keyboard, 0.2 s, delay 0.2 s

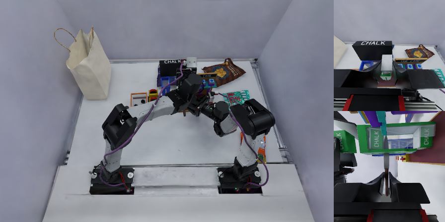R 93 812 507, -78 3 63, 0 100 -4, 12. L 81 689 597, -5 13 99, 100 -3 5, 31. Camera 954, 0 87 49, 100 0 0

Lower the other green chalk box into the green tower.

R> x12 L> a1 f6 k1 j1 x13
